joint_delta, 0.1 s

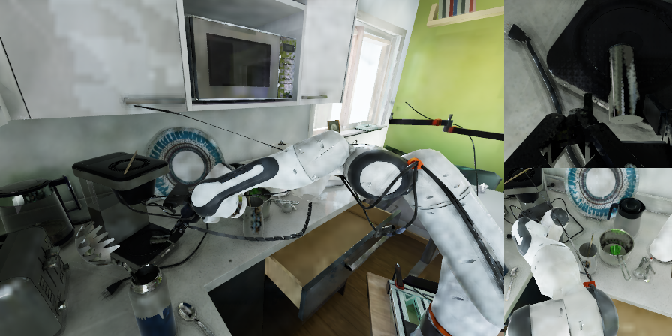R joints -4 39 13 -86 31 158 129, 837 128 69, 54 37 -76, 50 -86 -7, 54. Camera 321 528 565, 41 -84 -36, -90 -44 1

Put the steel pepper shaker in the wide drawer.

R510537497546494510504501
